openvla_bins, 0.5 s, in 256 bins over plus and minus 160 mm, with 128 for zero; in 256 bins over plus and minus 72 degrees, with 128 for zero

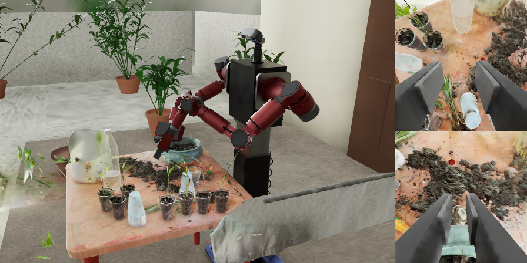R -180 98 1944, -25 95 -16, -88 -16 45, 16. L -180 102 1643, -50 79 36, 13 -34 93, 39. Camera 879, 0 -94 -34

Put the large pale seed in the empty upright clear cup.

222 131 58 126 112 124 0 128 128 128 128 128 128 121
